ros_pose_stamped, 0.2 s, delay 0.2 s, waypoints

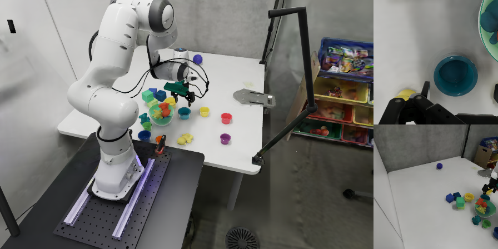R 538 -113 106, -1 -2 -100, 26 97 -2, 88. Camera -481 -406 940, 70 19 -69, 25 -97 -1
pose: {position: {x: 0.5380, y: -0.1128, z: 0.1055}, orientation: {x: -0.132, y: -0.991, z: 0.011, w: 0.002}}
gripper: {position: 0.0878}

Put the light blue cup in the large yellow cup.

pose: {position: {x: 0.5491, y: -0.1130, z: 0.0760}, orientation: {x: -0.131, y: -0.991, z: 0.004, w: -0.001}}
